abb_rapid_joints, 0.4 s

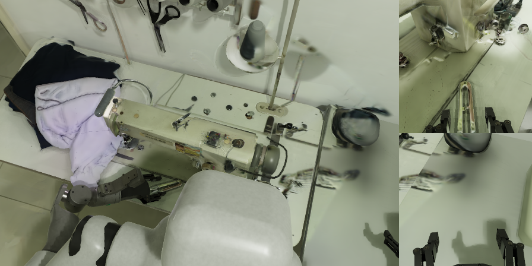R joints -53 23 58 -118 24 23 58, 262 -442 179, 78 28 -56, 35 -94 2, 72. L joints 50 28 -22 -111 -12 -6 -57, 236 233 41, 51 -71 -48, -81 -58 0, 44. Camera -35 22 1131, 40 12 -91, 28 -96 0
T_ROB_R: MoveAbsJ [-53.0,23.0,57.6,-117.6,23.6,22.9,57.8], vmax, fine, tool0;
T_ROB_R: g_MoveTo 72.4;
T_ROB_L: MoveAbsJ [50.2,28.2,-22.2,-110.7,-12.1,-5.6,-57.0], vmax, fine, tool0;
T_ROB_L: g_MoveTo 43.7;

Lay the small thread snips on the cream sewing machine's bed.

T_ROB_L: MoveAbsJ [49.6,28.2,-21.3,-110.6,-11.6,-5.2,-56.5], vmax, fine, tool0;
T_ROB_L: g_MoveTo 43.4;
